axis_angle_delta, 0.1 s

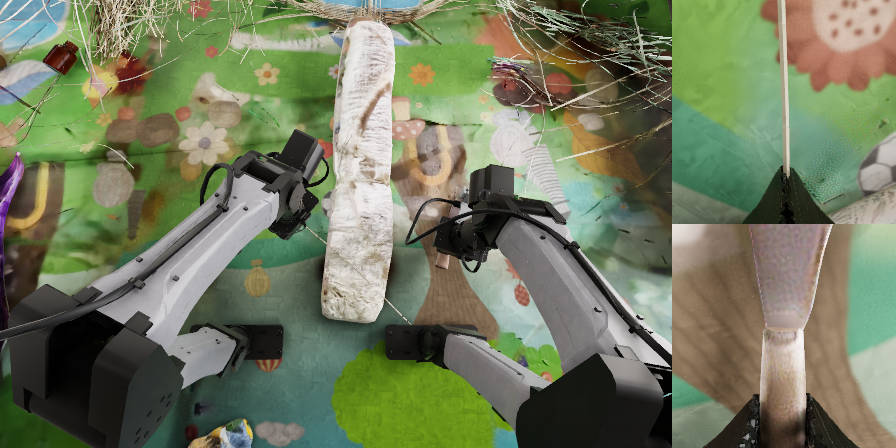R 206 -253 31, -7 -3 -100, -33 -94 5, 21. L 264 86 58, 1 0 -100, 75 -66 0, 1. Camera 145 1 635, 18 -1 -98, 0 -100 1

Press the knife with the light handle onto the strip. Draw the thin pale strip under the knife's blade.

right position: 1.9 0.1 -1.2; rotation: 0.41 -0.91 0.03 4.4; gripper: 0.0
left position: 0.0 0.0 0.0; gripper: 0.0
